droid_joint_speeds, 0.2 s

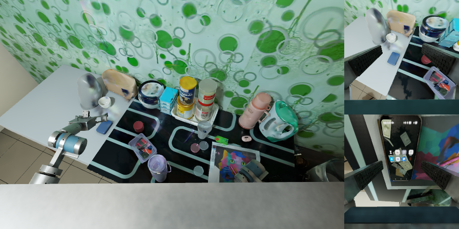R joints 103 -70 -132 -75 15 83 -41, 177 -345 150, -6 -23 -97, 97 -24 0, 92. L joints -80 -89 104 -106 16 50 -19, 574 408 399, 75 2 -66, 2 -100 -2, 92. Torso joints 328. Base. Camera 55 -2 1149, 57 0 -82, -1 -100 0

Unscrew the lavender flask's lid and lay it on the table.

[-0.03, 0.06, 0.04, -0.24, 0.02, 0.18, 0.00, 0.00, 0.00, 0.00, 0.00, 0.00, 0.00, 0.00, 0.00, 0.01, 0.000, 0.000, 0.000, 0.00]
